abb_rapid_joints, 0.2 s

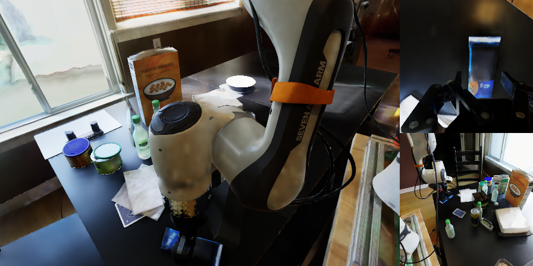R joints 28 34 10 -133 -26 164 43, 367 330 30, 0 -2 -100, -33 94 -2, 67. Camera 202 507 517, 48 -64 -59, -81 -58 -4
MoveAbsJ [28.0,34.5,10.3,-132.6,-25.6,164.1,43.4], vmax, fine, tool0;
g_MoveTo 66.7;

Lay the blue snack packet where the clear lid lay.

MoveAbsJ [29.2,37.6,8.9,-130.8,-26.5,166.8,44.1], vmax, fine, tool0;
g_MoveTo 67.1;
